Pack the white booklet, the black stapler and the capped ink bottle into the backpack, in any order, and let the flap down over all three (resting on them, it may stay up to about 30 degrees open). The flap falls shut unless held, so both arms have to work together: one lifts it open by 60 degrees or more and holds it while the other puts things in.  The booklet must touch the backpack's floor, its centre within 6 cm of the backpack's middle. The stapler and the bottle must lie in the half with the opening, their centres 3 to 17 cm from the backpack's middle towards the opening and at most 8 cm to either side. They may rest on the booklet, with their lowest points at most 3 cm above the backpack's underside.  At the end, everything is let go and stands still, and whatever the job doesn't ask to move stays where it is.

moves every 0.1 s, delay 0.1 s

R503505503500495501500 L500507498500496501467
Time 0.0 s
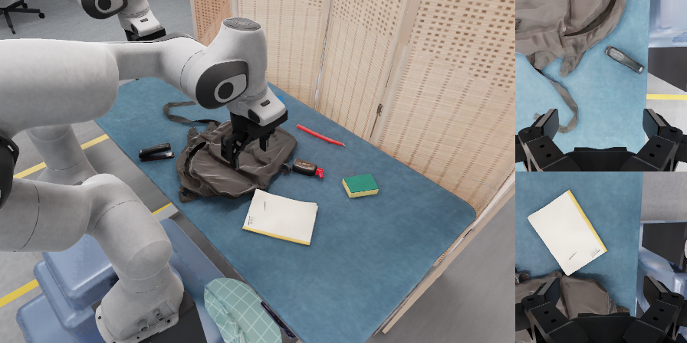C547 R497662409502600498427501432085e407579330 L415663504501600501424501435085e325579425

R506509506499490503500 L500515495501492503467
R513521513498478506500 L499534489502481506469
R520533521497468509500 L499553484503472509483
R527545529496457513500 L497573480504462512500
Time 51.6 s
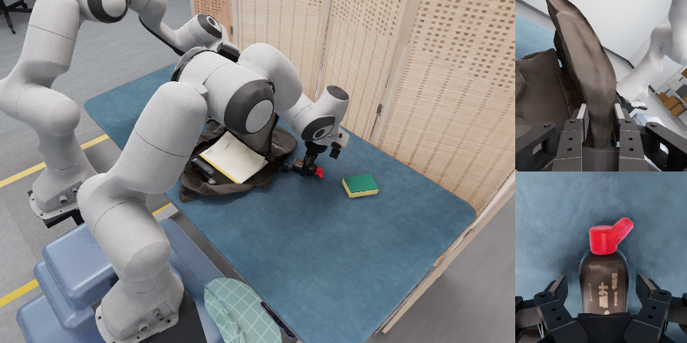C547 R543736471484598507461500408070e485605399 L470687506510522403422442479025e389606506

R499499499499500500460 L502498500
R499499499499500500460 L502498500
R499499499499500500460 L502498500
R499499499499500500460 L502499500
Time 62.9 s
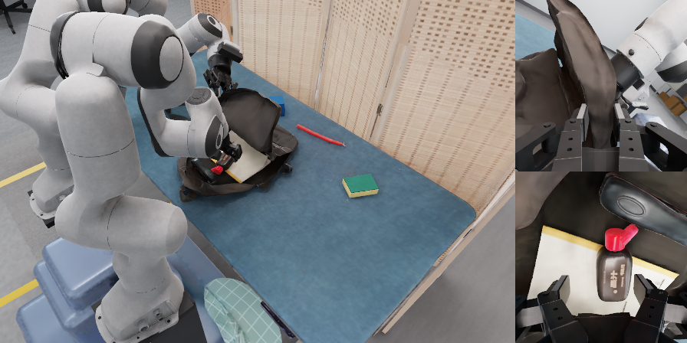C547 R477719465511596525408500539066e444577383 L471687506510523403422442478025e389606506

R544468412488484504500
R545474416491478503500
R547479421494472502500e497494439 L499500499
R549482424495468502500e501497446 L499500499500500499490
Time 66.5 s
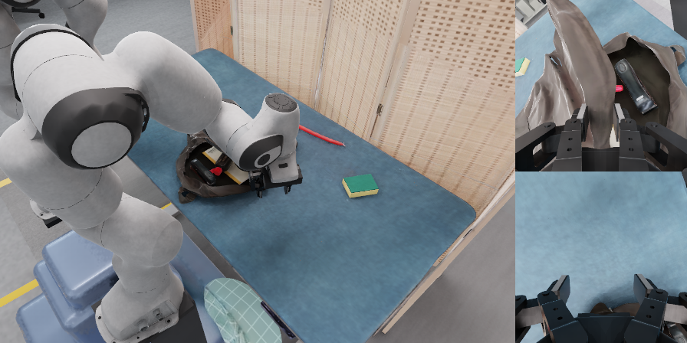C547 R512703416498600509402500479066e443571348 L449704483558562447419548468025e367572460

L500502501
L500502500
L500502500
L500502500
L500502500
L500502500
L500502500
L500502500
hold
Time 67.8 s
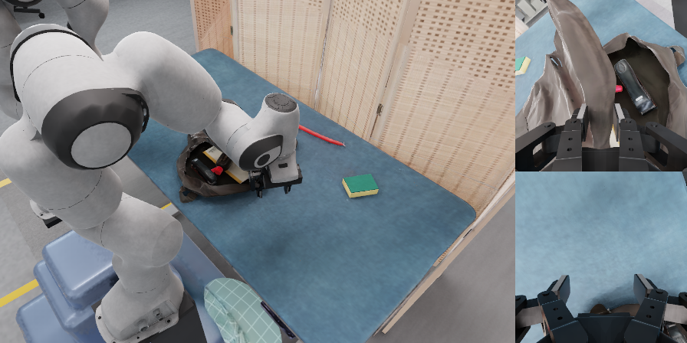C547 R512703416498600509402500479066e443571348 L449705484558561446419548467025e367572461

hold
L501499500501501500530
L503500500501501500530
L504504498501501500530
L503508496501501500521
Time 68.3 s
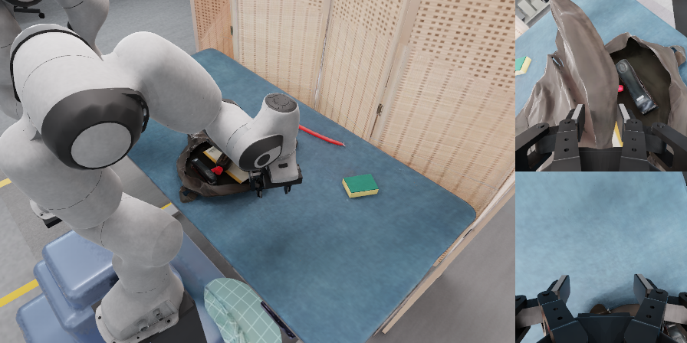C547 R512703416498600509402500479066e443571348 L450704484558561446419548467045e367573462

L499517491500501500510
L496525488
L494530485
L493533483
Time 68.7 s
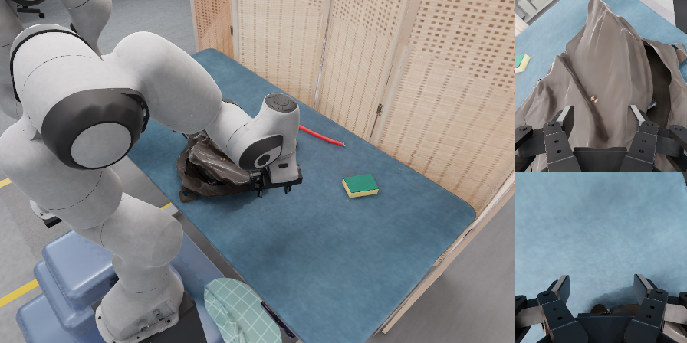C547 R512703416498600509402500479066e443571348 L449708484558561446419547465055e369574465

L489529485
L486523487502502499500
L480507497503502499500
L475492506503502499500
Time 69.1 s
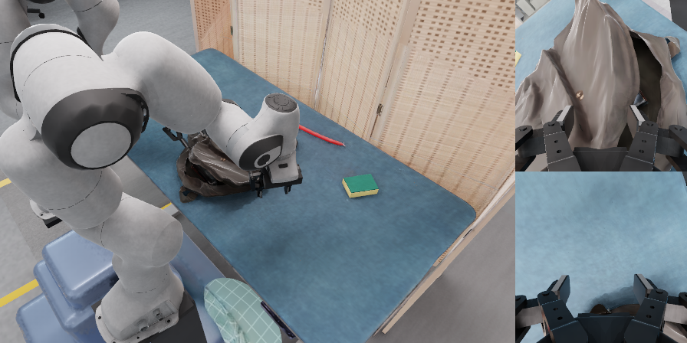C547 R512703416498600509402500479066e443571348 L447715482558560445419546465055e371575470

L467472517503502499500
L461455523503503499500
L459441525502502499500
L461435524
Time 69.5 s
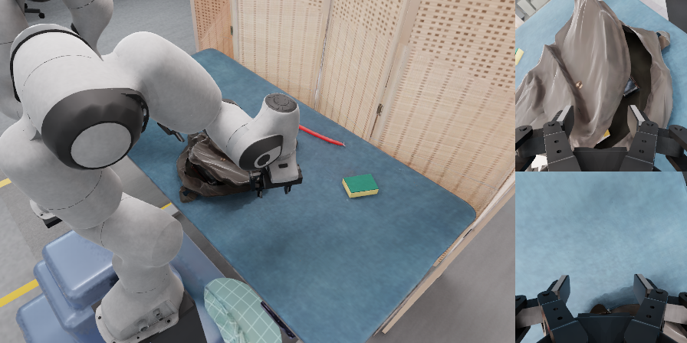C547 R512703416498600509402500479066e443571348 L440709491559560446419548465055e367574467

L468444514503502500500
L475456505503502501500
L483473495502503501500
L487486488501504501500
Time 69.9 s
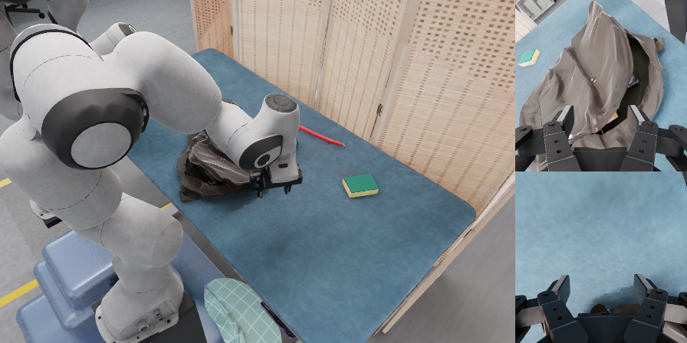C547 R512703416498600509402500479066e443571348 L434695499560561448420549465055e361571458

L489494485500504501500
L490497485500503502500
L490498485500503502500
L490498485500503502500
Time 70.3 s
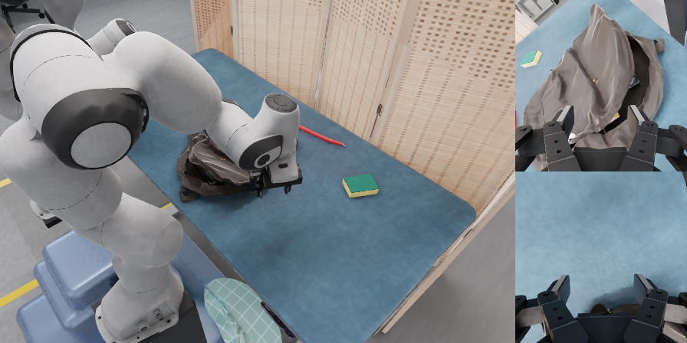C547 R512703416498600509402500479066e443571348 L434694499560561447420549466055e360571456

L491497487
L493496490
L496496494
L498497497
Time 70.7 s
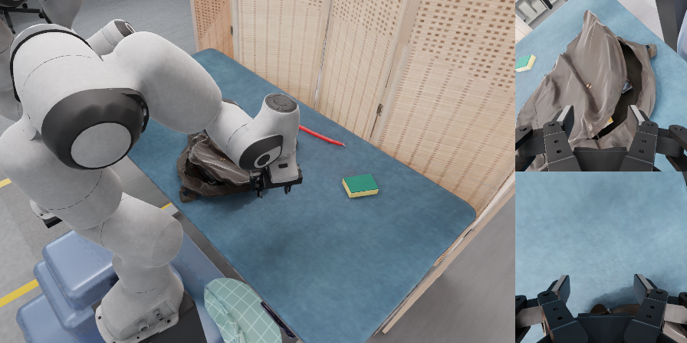C547 R512703416498600509402500479066e443571348 L432694496558561446419548467055e359571454

hold
hold
L501502501
L502502501
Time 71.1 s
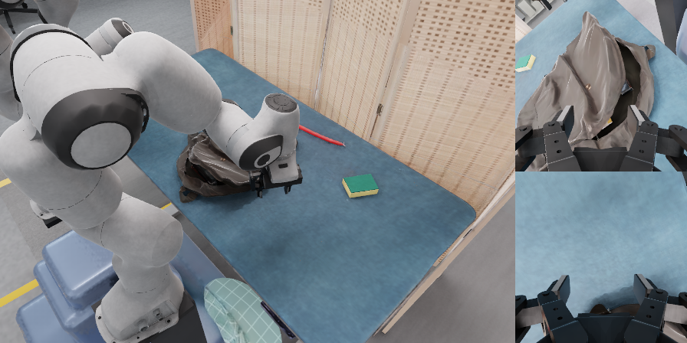C547 R512703416498600509402500479066e443571348 L431693495558562447419548468055e358570451

L502502501
L502502501
L502502501
L502502501
L501502502
L501502502
L501502502
L501502502
L501502502
L501502502
L501501502
L502501503
L502500503
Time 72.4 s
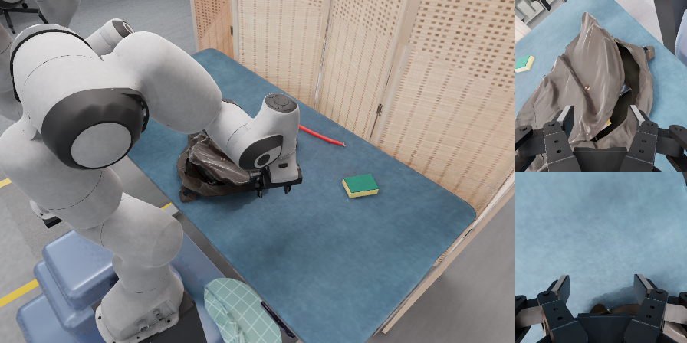C547 R512703416498600509402500479066e443571348 L431693495557561446418548467055e358571452

L501500503
hold
hold
hold
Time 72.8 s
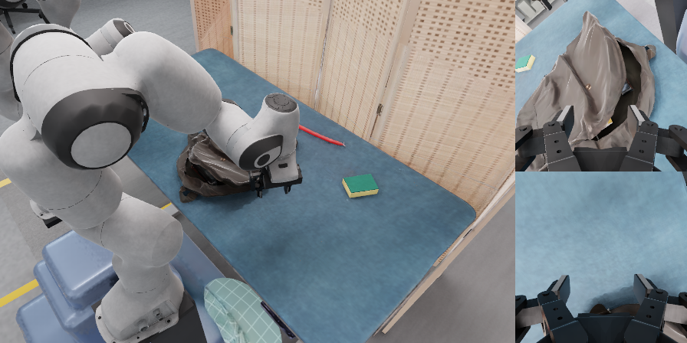C547 R512703416498600509402500479066e443571348 L432693496558561446418548467055e359571453

hold
hold
hold
hold
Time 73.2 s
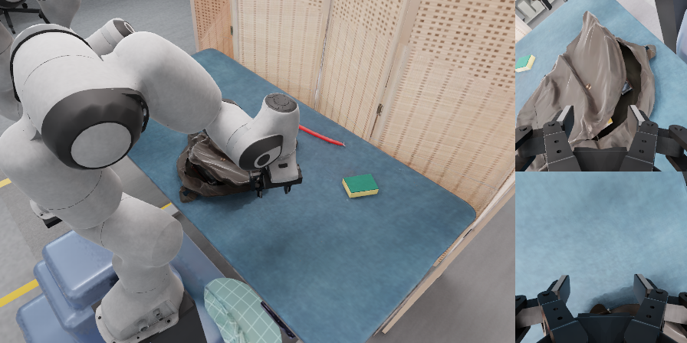C547 R512703416498600509402500479066e443571348 L432693496558561446418548467055e359571453

hold
hold
hold
hold
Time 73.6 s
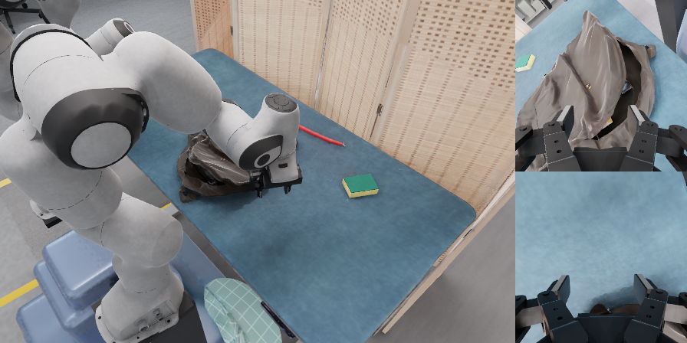C547 R512703416498600509402500479066e443571348 L432693496558562446418548467055e359571453

hold
hold
hold
hold
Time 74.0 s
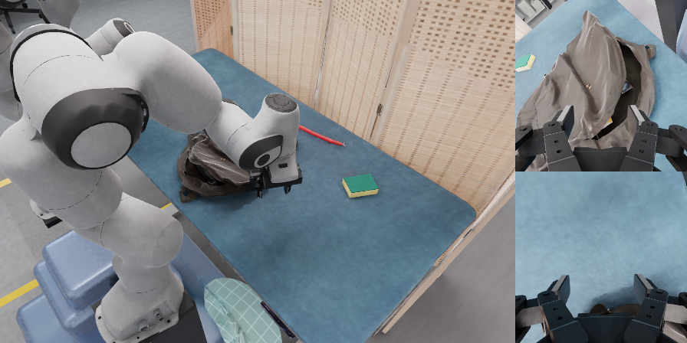C547 R512703416498600509402500479066e443571348 L432693496558562446418548467055e359571453

done
